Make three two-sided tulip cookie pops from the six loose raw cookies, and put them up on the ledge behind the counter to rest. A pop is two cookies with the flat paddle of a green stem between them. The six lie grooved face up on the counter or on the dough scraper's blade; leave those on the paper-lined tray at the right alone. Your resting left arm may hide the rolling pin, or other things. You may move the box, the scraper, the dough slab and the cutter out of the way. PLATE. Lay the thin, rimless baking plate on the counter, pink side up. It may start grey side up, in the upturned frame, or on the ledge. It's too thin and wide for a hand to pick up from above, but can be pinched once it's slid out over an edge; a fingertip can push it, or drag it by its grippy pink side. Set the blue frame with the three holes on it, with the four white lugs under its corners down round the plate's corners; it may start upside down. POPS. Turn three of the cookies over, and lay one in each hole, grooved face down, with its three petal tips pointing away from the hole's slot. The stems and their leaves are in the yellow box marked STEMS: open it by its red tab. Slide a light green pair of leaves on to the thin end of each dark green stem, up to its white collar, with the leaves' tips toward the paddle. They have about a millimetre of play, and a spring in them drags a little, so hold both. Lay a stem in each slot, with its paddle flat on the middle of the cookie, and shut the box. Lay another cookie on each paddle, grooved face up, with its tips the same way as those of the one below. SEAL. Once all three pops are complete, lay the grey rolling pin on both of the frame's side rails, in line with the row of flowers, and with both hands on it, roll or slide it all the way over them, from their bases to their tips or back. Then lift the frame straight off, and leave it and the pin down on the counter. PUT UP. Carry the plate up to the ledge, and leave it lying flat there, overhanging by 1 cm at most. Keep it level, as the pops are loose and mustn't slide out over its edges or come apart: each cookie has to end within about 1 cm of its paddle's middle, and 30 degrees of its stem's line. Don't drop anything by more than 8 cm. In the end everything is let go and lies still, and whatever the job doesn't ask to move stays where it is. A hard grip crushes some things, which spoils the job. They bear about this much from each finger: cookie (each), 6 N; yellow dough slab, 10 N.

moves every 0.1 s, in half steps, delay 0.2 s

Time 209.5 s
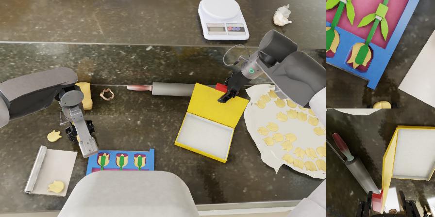C555 R568670386473595517466507406051e610599300 L453709360500600500411500454044e407607304

R476490439494500497500 L498502500500500500491
R478498439494500497500
R477504435494500497500
R478506439494500499500
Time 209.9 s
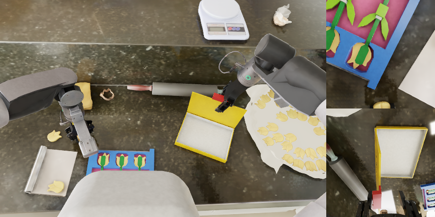C555 R564669374475596512465503406051e612597295 L453709360500600500411500454032e407608304

R478512441496498498500
R476520439498500496500
R478522441496500496500
R478528445 L498498500
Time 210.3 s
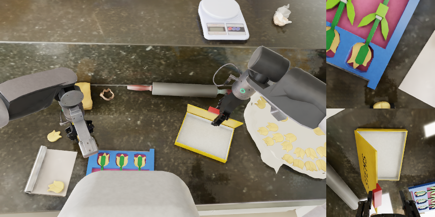C555 R560671362478597509465500406050e616598290 L453709360500600500411500454032e407608304

R477536447498498496500 L498494500
R479536450 L500494500
R484546460498498496500 L504472498
R488560466498500496500 L506450497
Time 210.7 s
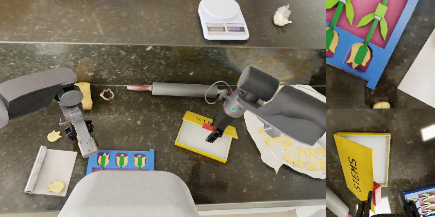C555 R556677351481598507465500406050e618601288 L453709360500600500411500454032e407608303

R491546475 L506456503502502500500
R494548481496500498500 L520474486502514500500
R495560487496500496500 L536486466500524500500
R494574481494500495500 L549490453500530498500
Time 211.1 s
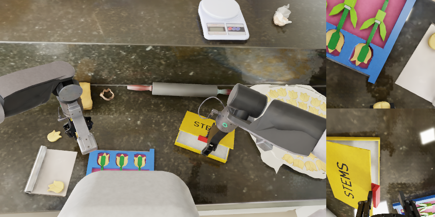C555 R554687346484598507465501406050e619605289 L453703359500600500410500456032e406605302

R494574481496498496500 L554494449500532498500
R496546485 L538498466500522500500
R495524489 L538498468500522500500e514482503
R496514500 L545498459502528500500e518480504
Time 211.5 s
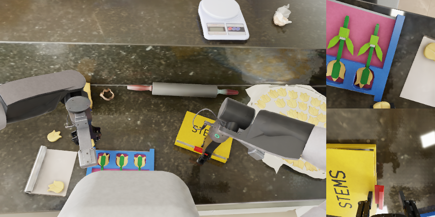C555 R553700344487599505465500406050e619609293 L461702351500600499404500473032e407603302

R498510500e493492507 L534498465500522500500
Re493488505 L534500463500522500500
R502498502 L545500457500528500500
R500498502 L538498464500524500500
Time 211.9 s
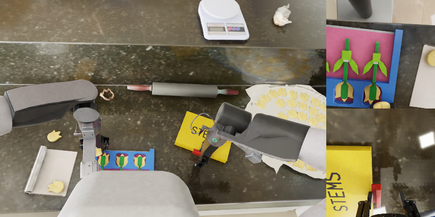C555 R552703343486599504466499406050e618609294 L468702344500600500401500488032e409601302

R500474502 L517496488500510500500
R500452502 L504496500
R498448522504498498507 L504498500
R496456538506496499507
